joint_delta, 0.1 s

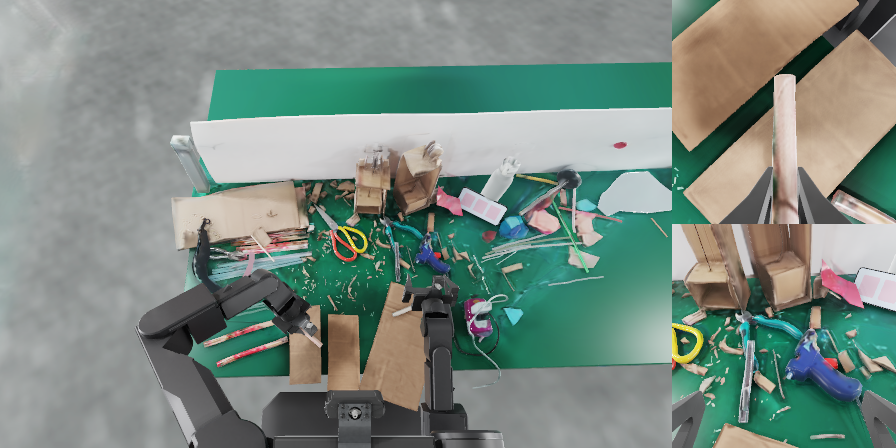R joints 1 5 -2 -112 -6 -1 43, 445 -234 150, 93 -1 -37, -2 -100 -1, 99. L joints 59 -37 -82 90 21 -74 -16, 320 116 70, -32 -36 -88, -74 67 -1, 15. Camera 60 31 1271, 45 -1 -90, -1 -100 0

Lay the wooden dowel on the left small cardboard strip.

L466511490518450512518485
